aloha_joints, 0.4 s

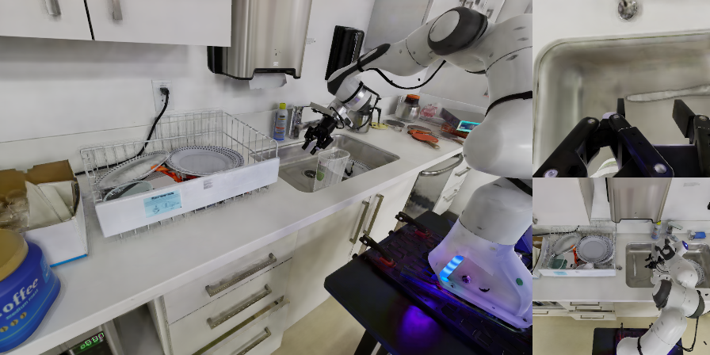R joints -39 45 23 -94 24 123 59, 647 -96 230, 7 61 -79, 99 -11 0, 55. Camera -38 701 669, 66 -56 -50, -60 -79 9
[-0.682, 0.778, 0.407, -1.636, 0.422, 2.150, 1.025, 0.62]

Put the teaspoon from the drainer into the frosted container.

[-0.712, 0.737, 0.491, -1.802, 0.580, 2.270, 0.982, 0.62]
